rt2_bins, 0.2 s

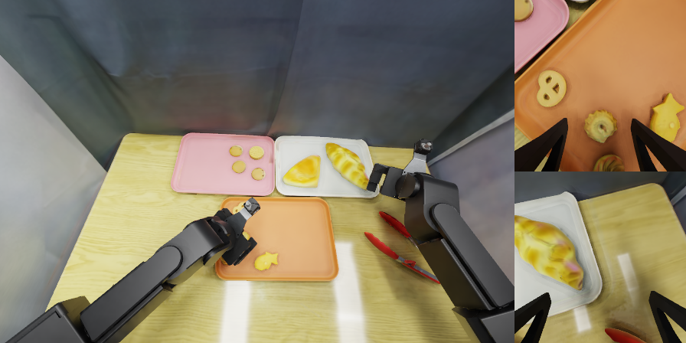R 487 -334 96, 55 -19 -81, -32 -95 0, 99. L 369 51 46, 33 -39 -86, -75 -66 1, 64. Base. Camera 215 25 615, 50 -2 -86, 0 -100 2

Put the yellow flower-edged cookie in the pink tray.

0 128 128 128 128 128 128 0 125 129 126 129 129 128 94 128 128 128
